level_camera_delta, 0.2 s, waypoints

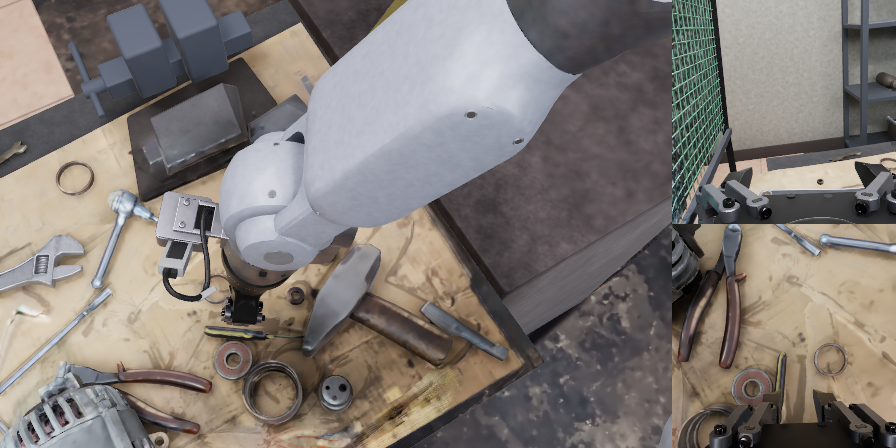R -116 762 224, -26 97 2, 5 -1 100, 29. L -424 596 -12, -36 24 90, 93 2 37, 90. Camera 846, 0 92 39, 100 0 0

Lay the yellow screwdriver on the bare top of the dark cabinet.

R488507487500499500499
